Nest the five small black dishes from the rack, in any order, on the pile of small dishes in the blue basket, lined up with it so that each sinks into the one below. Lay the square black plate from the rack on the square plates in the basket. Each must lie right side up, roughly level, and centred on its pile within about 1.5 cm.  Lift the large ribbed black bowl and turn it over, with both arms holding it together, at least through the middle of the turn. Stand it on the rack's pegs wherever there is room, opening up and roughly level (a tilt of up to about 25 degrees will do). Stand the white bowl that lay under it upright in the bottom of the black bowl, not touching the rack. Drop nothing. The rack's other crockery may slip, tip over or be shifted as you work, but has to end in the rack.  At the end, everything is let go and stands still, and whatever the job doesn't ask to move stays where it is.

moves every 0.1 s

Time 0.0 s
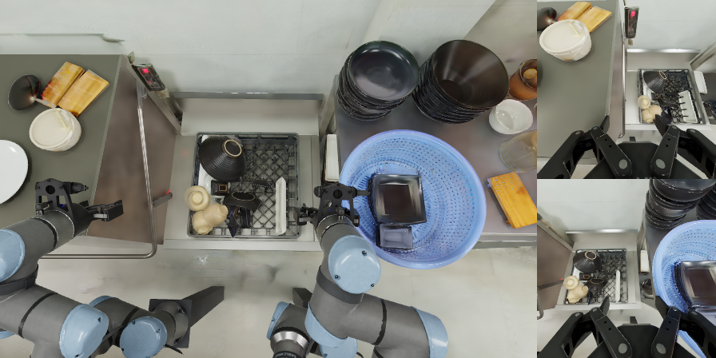C573 R532678287501588547600500497087 L389679289498589546600501501088

R495506500500501500460
R490512499499502499460
R478528498498504498460
R467542497498506497490
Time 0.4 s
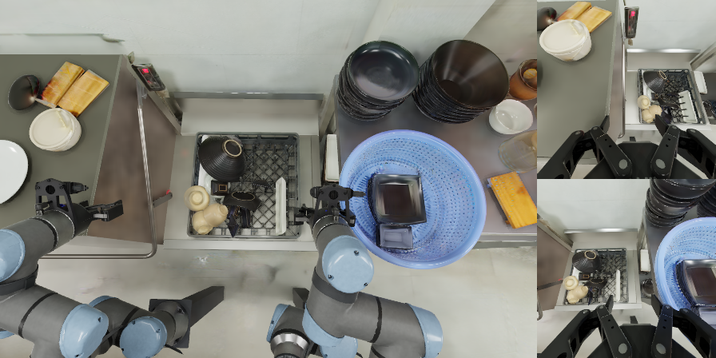C573 R530681286503589546600500495067 L389679289498589546600501501088

R455557496497508496461
R446568495496510495474
R439576495496511494488
R435581494496512494488
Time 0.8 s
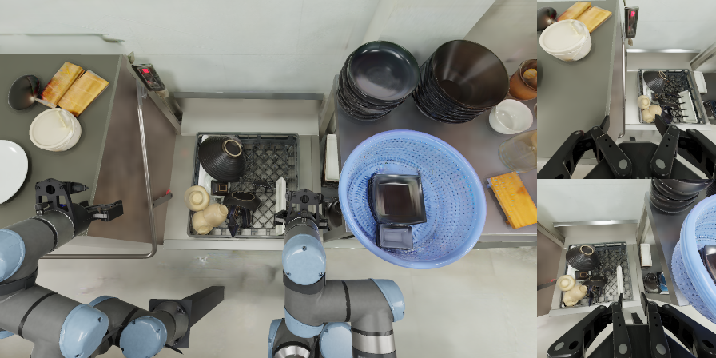C573 R520694286508590544599496489038 L389679289498589546600501501088

R432584493496512493500
R431585493496513493500
R431586492496513493500
R431586492496513493500
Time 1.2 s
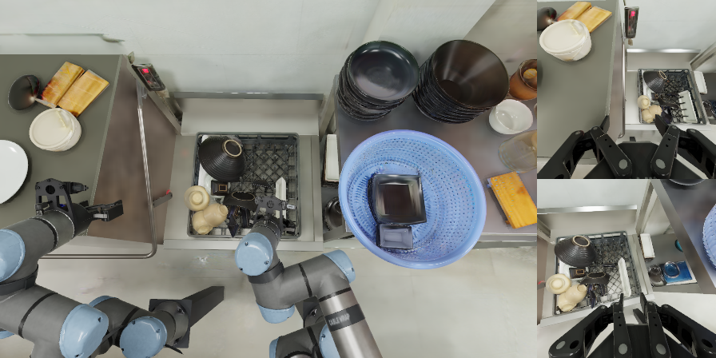C573 R502716284519591538597489477035 L389679289498589546600501501088

R431587492496513493500
R431587492496513493500
R431587492495513494500
R430586493496512494500
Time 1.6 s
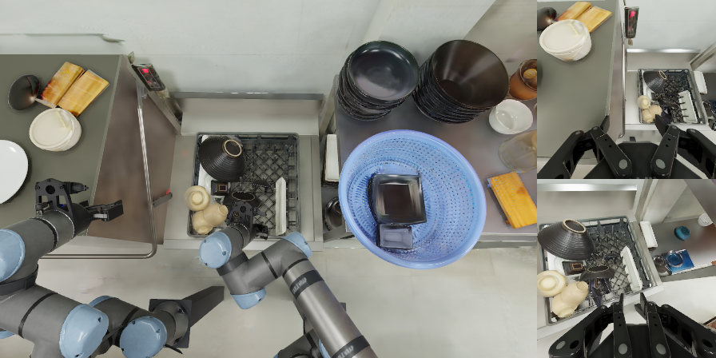C573 R488735283527591532594484469035 L389679289498589546600501501088

R431585492496512494500
R431585492496512494500
R435580493496512494500
R439576494496511494500
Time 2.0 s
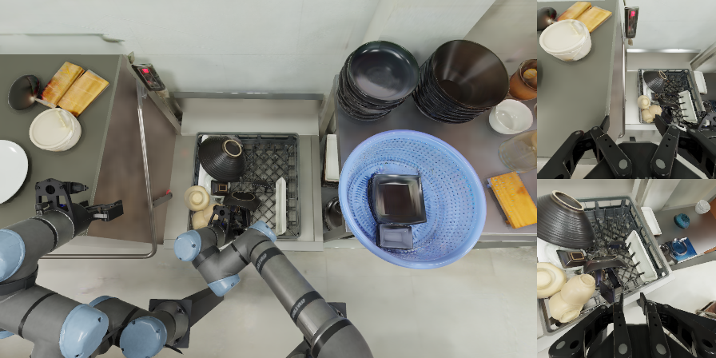C573 R471755281534590526589478460035 L389679289498589546600501501088

R451562495497509495500
R461550495497507496500
R474533497498505497500
R484520498499503498500
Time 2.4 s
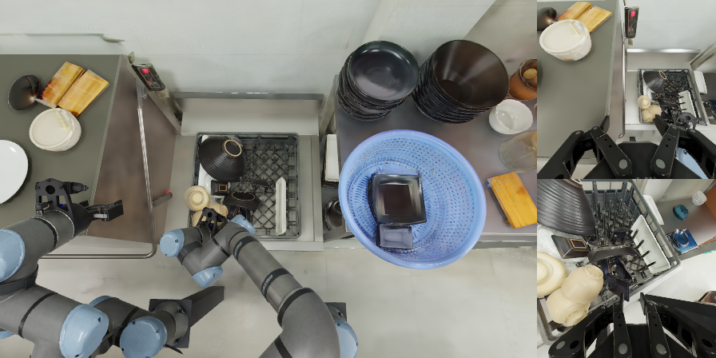C573 R460769280539589521585473454035 L389679289498589546600501501088

R491511498
R495506499
R497503499
R498501500
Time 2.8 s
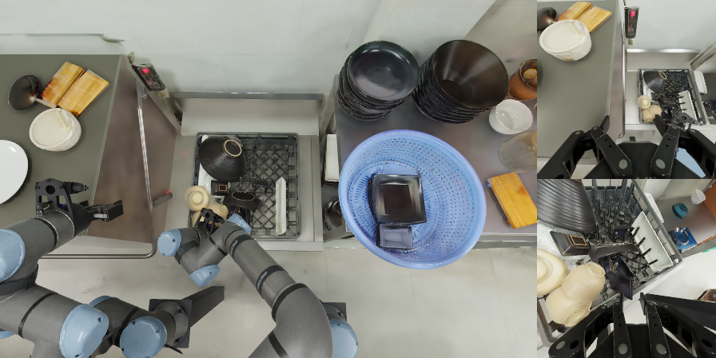C573 R458772279541589520584472453035 L389679289498589546600501501088

hold
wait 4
R503507501
R506513501500498498500
R510524503501497497500
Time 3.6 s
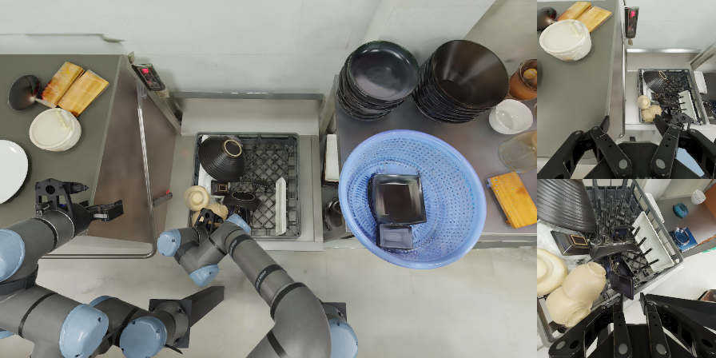C573 R458773280541589520584472454035 L389679289498589546600501501088

R515533504501496496500
R515535505501497496500
R515533505500498497500
R512525504
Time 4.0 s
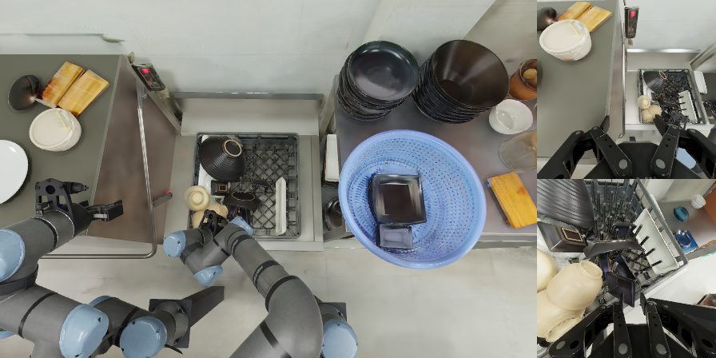C573 R461780281543588522584470456035 L389679289498589546600501501088

R509518503
R507512502500500499465
R505508502500500500465
R504505501500500500465
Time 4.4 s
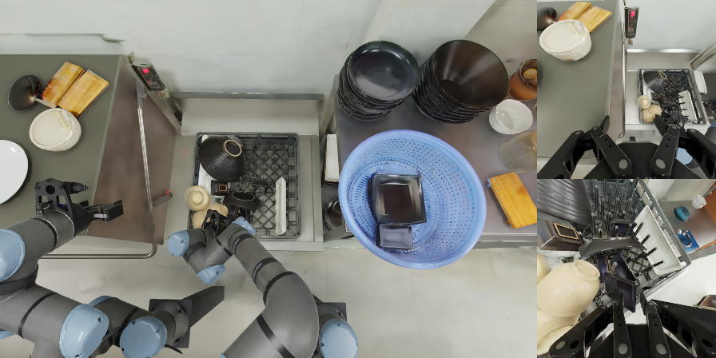C573 R462784282544587522584469456029 L389679289498589546600501501088

R503503501
R502502500500500500478
R501502500500500500492
R501495500500500500495
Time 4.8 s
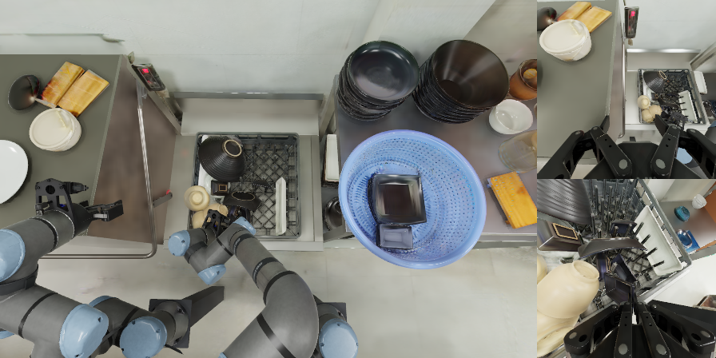C573 R463784282543587522584469456005 L389679289498589546600501501088

R501487499500500500495
R501475499500500500495
R501463500
R500450501
